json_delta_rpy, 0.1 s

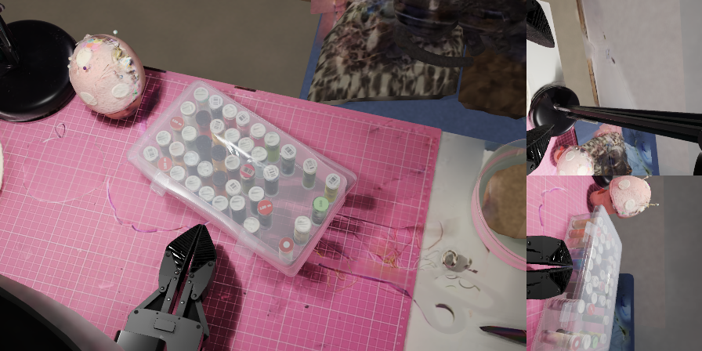R 284 -56 48, 98 -1 -21, -1 -100 -1, 0. L 376 337 235, 78 -22 -59, -27 -96 0, 92. Camera 40 -198 865, 37 10 -92, 22 -98 -1

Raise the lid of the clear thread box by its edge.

{"right": {"position": {"x": 3.6, "y": -2.0, "z": 0.4}, "rotation": {"roll": -0.1, "pitch": 0.2, "yaw": 0.2}}}
